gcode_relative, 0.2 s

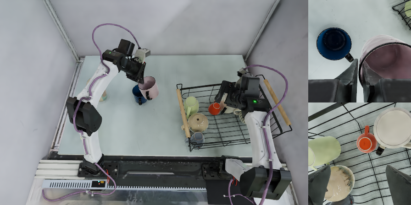R 290 -306 205, 70 4 -71, -16 -96 -21, 85. L 394 93 214, 31 -50 -81, -59 -77 25, 5. Camera -174 -3 966, 51 4 -86, 2 -100 -3

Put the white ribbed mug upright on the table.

T1 G91 G1 X1.6 Y-11.1 Z-11.2 A-2.0 B0.2 C-1.3 S84.6
T2 G91 G1 X7.6 Y11.3 Z-3.6 A3.3 B-2.4 C-2.1 S0.3
